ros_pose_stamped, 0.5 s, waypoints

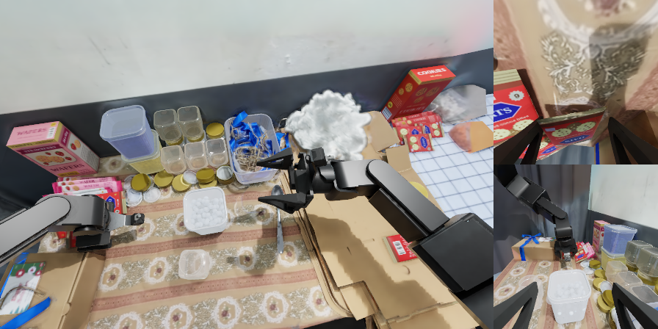R 420 -10 216, -1 100 1, 100 1 1, 78. L 366 418 26, 3 37 -93, -98 -17 -10, 67. Base. Camera 220 24 628, 50 0 -86, -1 -100 0
right_pose: {position: {x: 0.4205, y: -0.0103, z: 0.2160}, orientation: {x: -0.492, y: -0.501, z: -0.502, w: 0.505}}
right_gripper: {position: 0.0784}
left_pose: {position: {x: 0.3660, y: 0.4179, z: 0.0256}, orientation: {x: -0.758, y: 0.624, z: 0.110, w: 0.157}}
left_gripper: {position: 0.0670}
base: {forward: 0.0000, left: 0.0000, turn_left: 0.000}

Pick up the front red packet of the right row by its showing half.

right_pose: {position: {x: 0.4198, y: -0.0098, z: 0.2163}, orientation: {x: -0.491, y: -0.500, z: -0.500, w: 0.509}}
right_gripper: {position: 0.0801}
left_pose: {position: {x: 0.3646, y: 0.4137, z: 0.0168}, orientation: {x: -0.758, y: 0.624, z: 0.118, w: 0.150}}
left_gripper: {position: 0.0675}
base: {forward: -0.0003, left: -0.0003, turn_left: 0.001}
